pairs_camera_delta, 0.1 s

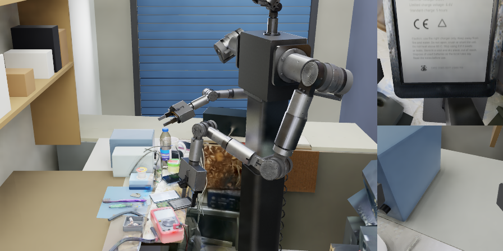R -133 -22 2314, -87 45 -18, -36 -34 87, 80. L -2 303 1820, -14 95 28, -44 -31 84, 79. Camera 927, 0 -94 -34

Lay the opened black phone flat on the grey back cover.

R: position x=-1 y=-2 z=-1 rotation rx=-0.1 ry=+0.0 rz=+0.1 | L: position x=+3 y=-1 z=+3 rotation rx=+0.2 ry=+0.5 rz=-0.4 grip=+1
